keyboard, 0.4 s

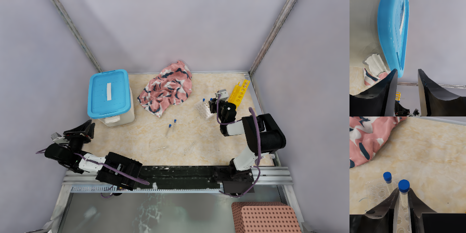R 200 754 520, -27 17 95, 96 1 28, 11. L -446 644 323, -5 7 100, 1 -100 7, 28. Camera 859, -3 87 48, 100 3 0

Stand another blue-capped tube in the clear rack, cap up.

R> d1 f5 e1 x11
